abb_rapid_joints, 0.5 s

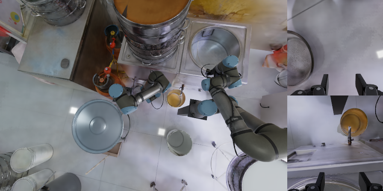R joints -67 -60 -145 -65 88 208, 280 -378 207, 0 -1 -100, 9 100 -1, 56. L joints -134 -208 -88 17 104 -25, 150 112 -553, 9 25 -97, -33 -91 -26, 45. Camera -133 1 1296, 14 12 -98, 20 -97 -9
T_ROB_R: MoveAbsJ [-66.5,-59.8,-144.6,-64.7,88.3,208.4], vmax, fine, tool0;
T_ROB_R: g_MoveTo 56.3;
T_ROB_L: MoveAbsJ [-134.0,-207.6,-88.1,17.5,103.9,-25.3], vmax, fine, tool0;
T_ROB_L: g_MoveTo 45.2;

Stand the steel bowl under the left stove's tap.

T_ROB_R: g_MoveTo 55.9;
T_ROB_L: MoveAbsJ [-134.0,-207.5,-87.9,17.4,104.0,-25.3], vmax, fine, tool0;
T_ROB_L: g_MoveTo 45.6;
